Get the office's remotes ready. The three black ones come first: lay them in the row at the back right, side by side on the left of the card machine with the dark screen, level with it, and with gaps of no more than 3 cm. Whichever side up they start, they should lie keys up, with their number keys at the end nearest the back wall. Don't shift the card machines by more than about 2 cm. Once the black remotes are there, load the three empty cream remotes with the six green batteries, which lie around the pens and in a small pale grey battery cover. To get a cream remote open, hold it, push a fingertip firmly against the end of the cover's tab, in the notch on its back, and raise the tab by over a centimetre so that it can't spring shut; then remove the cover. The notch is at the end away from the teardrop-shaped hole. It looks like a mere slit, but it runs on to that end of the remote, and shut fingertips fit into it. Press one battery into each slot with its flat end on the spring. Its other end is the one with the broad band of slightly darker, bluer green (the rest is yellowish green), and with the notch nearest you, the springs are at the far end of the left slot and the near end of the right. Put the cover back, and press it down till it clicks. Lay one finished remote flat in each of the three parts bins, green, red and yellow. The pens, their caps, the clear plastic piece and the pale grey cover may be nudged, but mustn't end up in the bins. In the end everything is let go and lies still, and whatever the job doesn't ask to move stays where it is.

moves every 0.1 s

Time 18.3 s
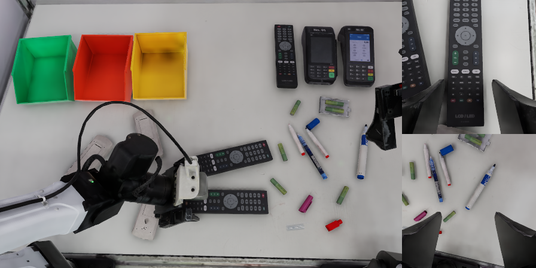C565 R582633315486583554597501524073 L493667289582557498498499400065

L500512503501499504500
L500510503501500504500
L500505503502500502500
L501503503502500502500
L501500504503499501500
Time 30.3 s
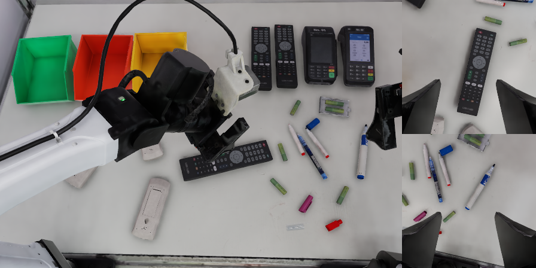C565 R582633315486583554597501523073 L505641318567568530542498409077

L493533480513526487500
L504541486509518492500
L509540489505513494500
L510528495505509495500
L509523497504506496500
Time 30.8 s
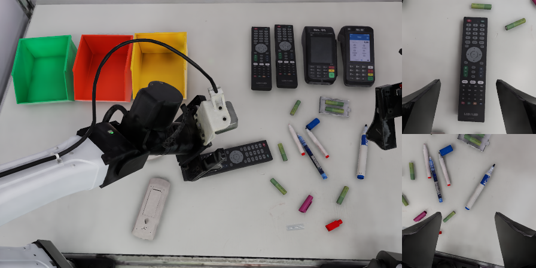C565 R582633315486583554597501523073 L503653314576560524528502404077

L506520495502505497500
L504519494500504499500
L503516492499504499500
L502514492499504500500
L501513491499504500500
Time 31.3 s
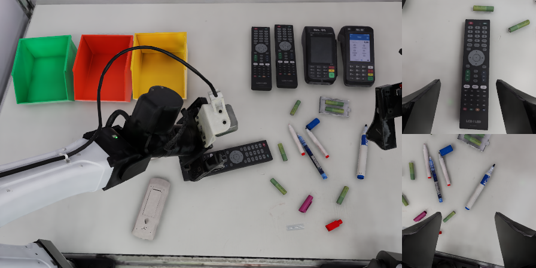C565 R582633315486583554597501523073 L504655315577558525528504404077

L501513490498504501500
L500514490498504501500
L500514490498504501500
L500513490498504501500
L501508493499504501500
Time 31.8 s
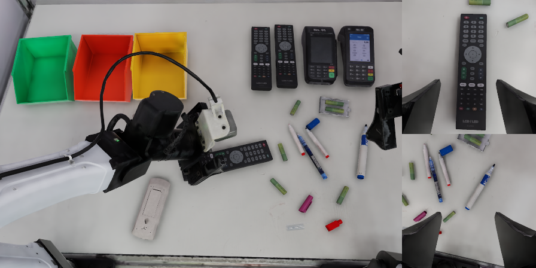C565 R582633315486583554597501523073 L503658313577559522526503403077

L502501497
L502498499
L501498501
L501498501
L500498501
L500499501
hold
L500498501
L500499501
L500499501
hold
L501507502499499501493
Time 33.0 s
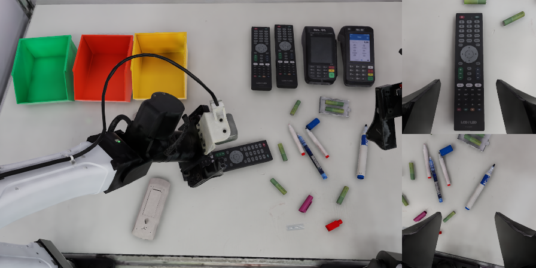C565 R582633315486583554597501523073 L504659312578559521524503403077

L502515503499500502493
L502524503497500504494
L502528502496500505500
L501523502497500504500
L502517503499500503500
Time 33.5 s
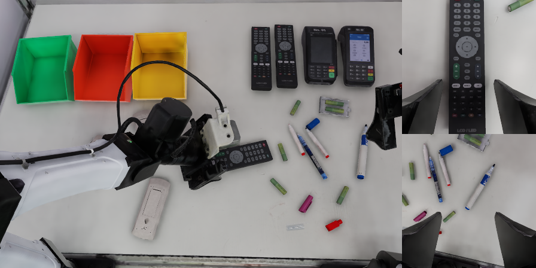C565 R582633315486583554597501523073 L503668312574565517523498403071

L503510504
L503507504501499501500
L502504504
L501502504
L501500504
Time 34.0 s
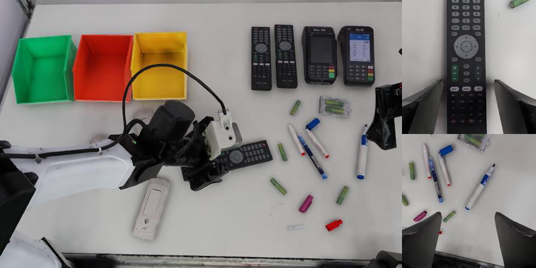C565 R582633315486583554597501523073 L504671312574566516523498403071

L500500504
L500501504
L500501504
L500500503
L500499503
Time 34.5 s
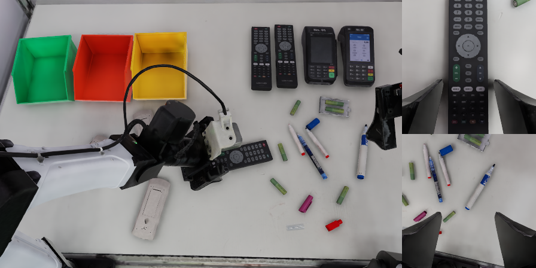C565 R582633315486583554597501523073 L504671312573566517524499403071

L501498502
L501498501
L501498501
L501498500
L501498500
L501499500500500500465
L500499500500500500465
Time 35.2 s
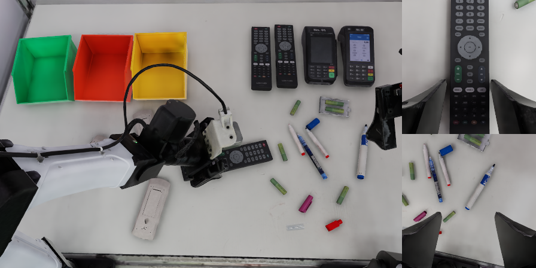C565 R582633315486583554597501523073 L504671313573566518524500403056

L500499500500500500475
L500500500500500500487
L500500500500500500487
L500500499500501500487
L496491496499501500490
L493482492
L489477488496501502490
L486472486494501504490
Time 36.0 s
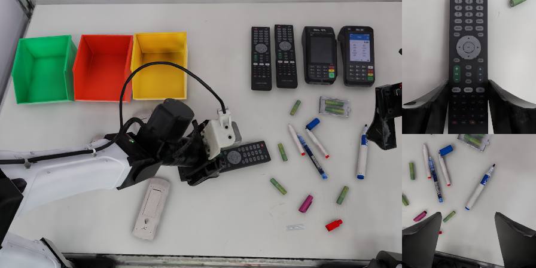C565 R582633315486583554597501523073 L502668311572567517524498403050

L486457496495495504490
L485445504496490504490
L491442526497477505490
L496444545497466505490
L501469561495456508490
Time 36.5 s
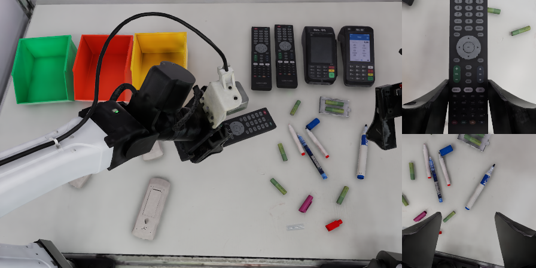C565 R582633315486583554597501523073 L504647318569567527536500407050

L501495568492449510490
L500517569491445510490
L499523567492443509490
L501514567499444505490
L504504570505444502490
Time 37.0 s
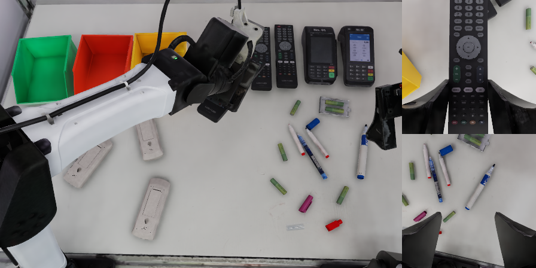C565 R582633315486583554597501523073 L512647347534574557585501447050

L511498571510451497490
L517497572512457494490
L509512565511468495490
L501527558509476497490
L487537542505484500490
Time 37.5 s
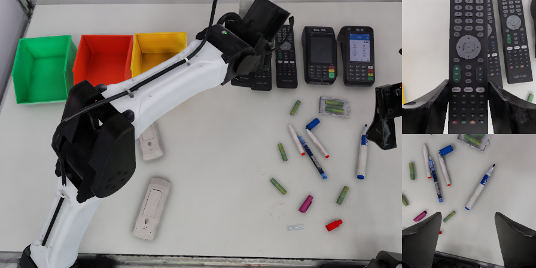C565 R582633315486583554597501523073 L522649370515566574598499482050

L483536535503488501490
L481523531504491500490
L484511529505492499490
L489503524506494498490
L491500520506495499490
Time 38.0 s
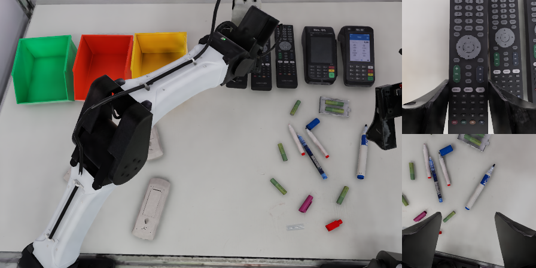C565 R582633315486583554597501523073 L519663378509566574599500489050

L492499515505495499490
L492499513504496500490
L491500511503496500490
L490500511503496501490
L490499510503496501490
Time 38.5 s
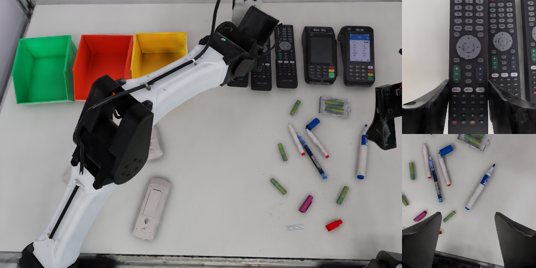C565 R582633315486583554597501523073 L520663379509565575599499489050

L490499510503496501490
L491499509503496501490
L493500507502497501490
L496500503
hold
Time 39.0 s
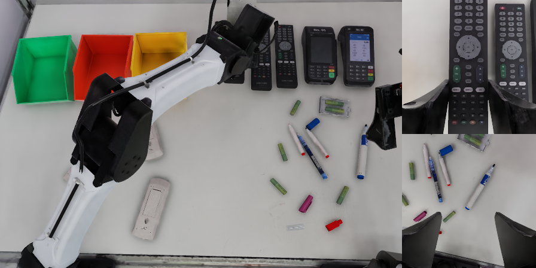C565 R582633315486583554597501523073 L517663381506564577600500493050

L502499499
L502499499
L502499499
hold
L502507500497500499490
L502515501495499499490
L501521500495500499490
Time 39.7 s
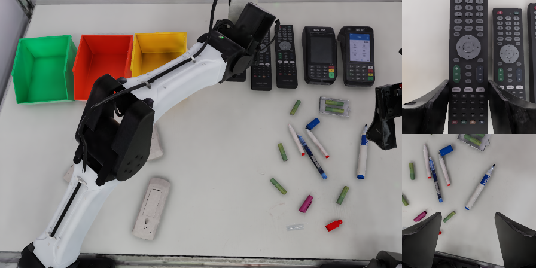C565 R582633315486583554597501523073 L518663383506563578600499493050

L499527495493500501490
L497526492493500501490
L497523493493500501490
L498517493494501500490
L498512494495501500490
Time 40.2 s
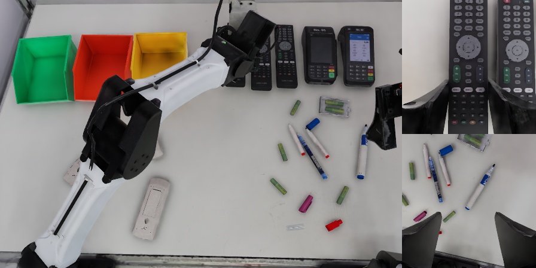C565 R582633315486583554597501523073 L518669383504565576600501494050

L499508495496501500514
L498507495496501500512
L499506495496501499510
L499506495496501500500
L499506495496501500500
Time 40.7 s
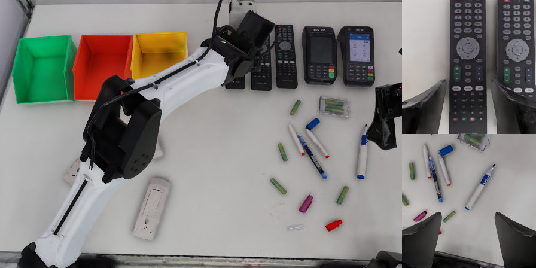C565 R582633315486583554597501523073 L518669383505566575600500493062

L498506495497500500500
L499505496
L499504497
L499503497
L499503498
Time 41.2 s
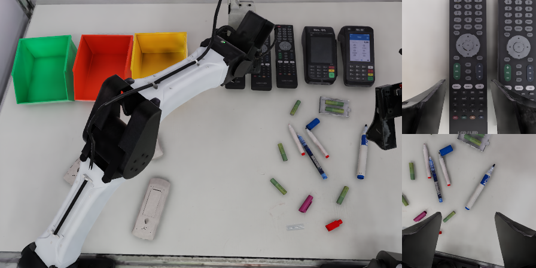C565 R582633315486583554597501523073 L518670382505567574600500493062

L499503498
L499502499
L499502499
L499502499
L499502499
L499502499
L499502499
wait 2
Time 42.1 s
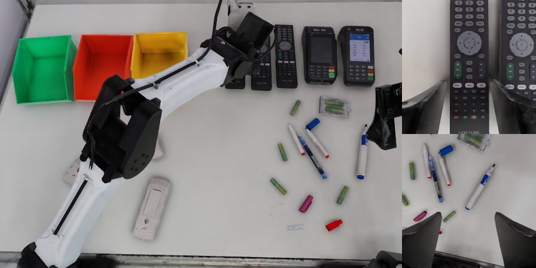C565 R582633315486583554597501523073 L517671381505568573600500493062

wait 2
L500498501
L499487500
L499475500502500499500
L500459501505500497500
L501444504508500495500
L499438497508499495500
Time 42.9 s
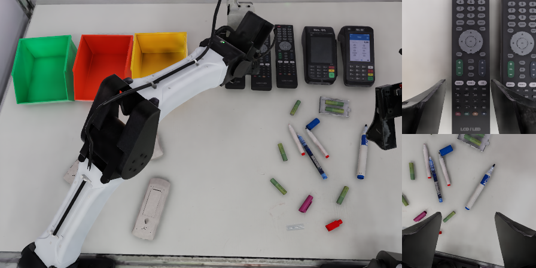C565 R582633315486583554597501523073 L517668381505568573600500493062

L497437490508498496500
L494440472504498498500
L492444459501497501500
L498442447
L504438441501497500500
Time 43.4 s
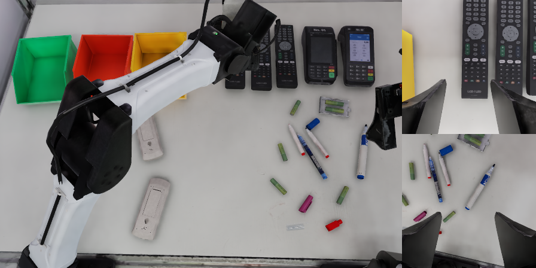C565 R582633315486583554597501523073 L514652370504567575600499495062

L496442440503495499500
L485449441504493498500
L463468444504489500500
L450480449505486501500
L441490452506484501506
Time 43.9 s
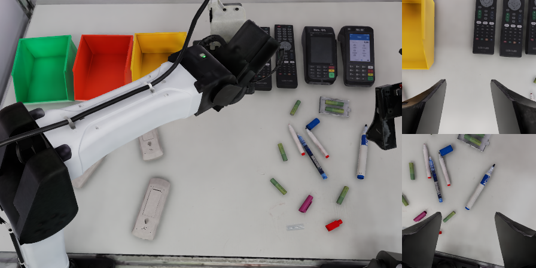C565 R582633315486583554597501523073 L505641347498566575600501502062

L440494454508484501506
L441494455509484500510
L442492457511484499506
L449489463513485496509
L453488466515486495506
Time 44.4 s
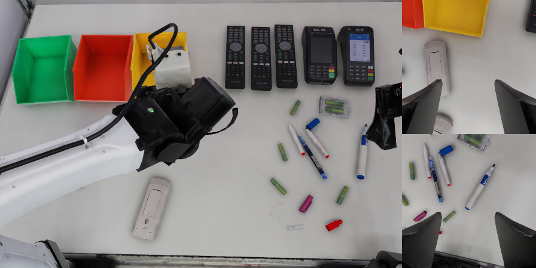C565 R582633315486583554597501523073 L480643329484562577598503518075

L460498473516488493505
L465508478516491493500
L473520489514493495500
L482525499511495496500
L493520507510497497500
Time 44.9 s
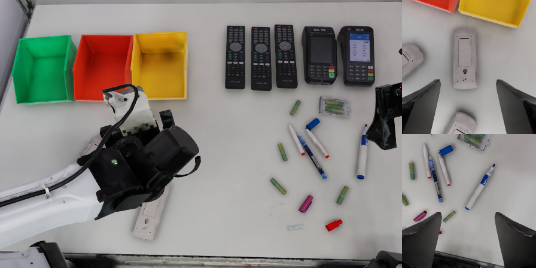C565 R582633315486583554597501523073 L467653320480555581597497526077

L497514509509498497500
L499507510508498498500
L498505509506498500500
L496504507505498502500
L495504505503498503500
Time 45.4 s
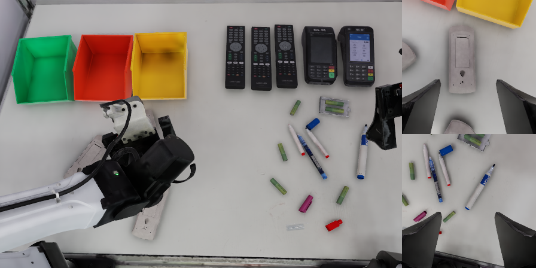C565 R582633315486583554597501523073 L467657321482551584596490526077

L494502504502498504500
L494500504502499504500
L494499504502499504500
L495499503502499504500
L495498502502499504500
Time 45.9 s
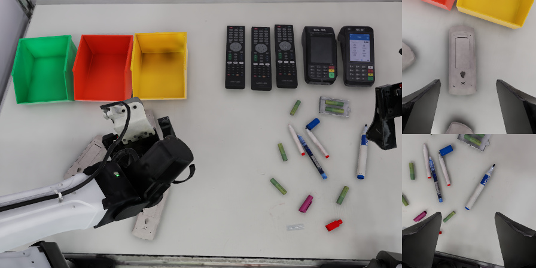C565 R582633315486583554597501523073 L467658321482551584596490526077

L495498502502499504500
L495499502501499503500
L497500501
L498501501
hold
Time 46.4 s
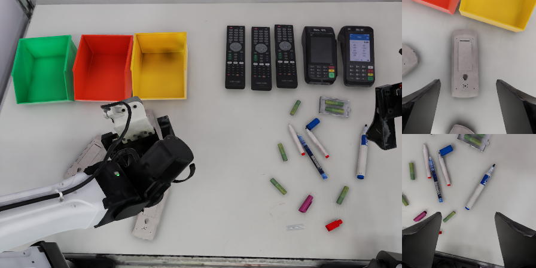C565 R582633315486583554597501523073 L466658322480549585596493527077

hold
hold
hold
L501509501498499500493
L502518501496499500493
L501526501495499502494
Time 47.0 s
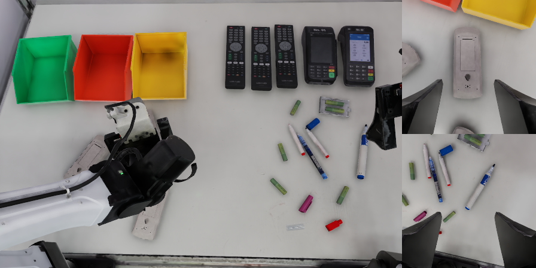C565 R582633315486583554597501523073 L465661322478550584596497528071

L502528500494499502500
L503524500495499500500
L503521499495500499500
L504515500497500498500
L505512499497500497500
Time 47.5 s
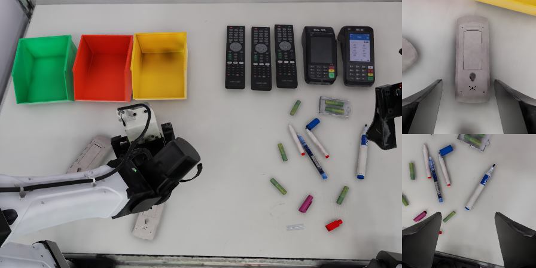C565 R582633315486583554597501523073 L464669323473553581596504529071

L505510498497500497500
L505507498498500497500
L505504498498500496500
L506503499498500495500
L506503499498501495500
